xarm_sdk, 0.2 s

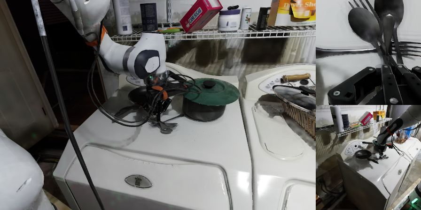R 503 -37 21, 0 0 -100, -84 55 0, 5. Camera -18 -369 456, 73 46 -51, 50 -86 -6
arm.set_servo_cartesian([502.6, -37.0, 20.6, 179.9, -0.1, -123.1])
arm.set_gripper_position(48)

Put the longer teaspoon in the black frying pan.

arm.set_servo_cartesian([501.2, -36.6, 23.9, 179.9, -0.1, -123.1])
arm.set_gripper_position(0)
